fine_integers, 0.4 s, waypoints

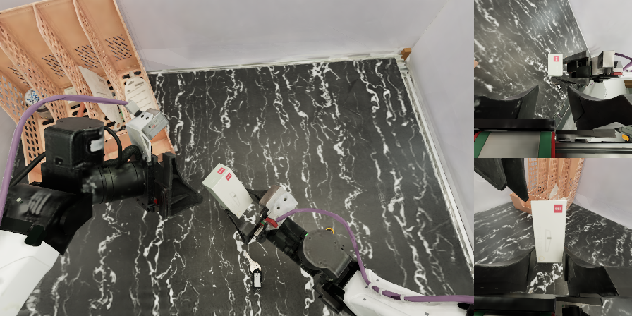R 312 -11 142, 71 70 -5, 71 -71 -1, 53. L 321 82 228, 28 -79 -54, -56 -59 58, 62. Camera 156 4 750, 38 -3 -92, -8 -100 0
31155,-1112,14164,-18144,-7442,-17167,5292,32127,8208,22782,21549,-5204,6645,6241

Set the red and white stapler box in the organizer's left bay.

31162,-1105,14208,-18126,-7436,-17182,1161,33823,2587,19914,21586,-5261,6575,6200
